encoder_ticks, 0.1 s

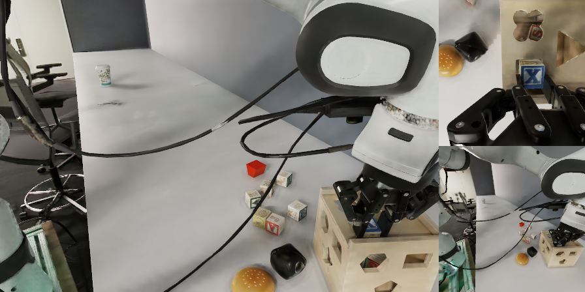R joints -28 20 -19 -99 20 116 71, 482 -425 145, 12 15 -98, 81 -59 1, 30. Camera 110 -574 458, 52 73 -45, 81 -59 -4
1725,2275,1829,921,2274,3368,2860,30

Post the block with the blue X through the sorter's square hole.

1726,2278,1831,926,2274,3364,2863,0
